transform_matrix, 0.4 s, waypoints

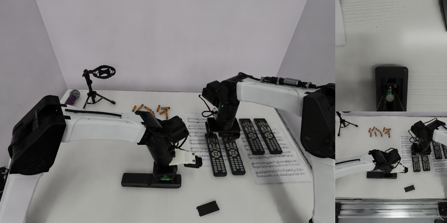R 336 -184 93, 4 -1 -100, -4 100 -1, 62. L 218 -10 54, 3 -27 -96, -100 2 -4, 9. Camera -176 7 670, 76 0 -65, 1 -100 2
right matrix: -0.999 -0.037 0.039 0.336 -0.038 0.999 -0.008 -0.184 -0.038 -0.009 -0.999 0.093; gripper: 0.062
left matrix: -0.033 -0.999 0.033 0.218 -0.963 0.023 -0.269 -0.010 0.268 -0.041 -0.963 0.054; gripper: 0.009

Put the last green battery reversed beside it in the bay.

left matrix: -0.048 -0.999 0.020 0.212 -0.957 0.040 -0.287 -0.012 0.286 -0.033 -0.958 0.061; gripper: 0.000
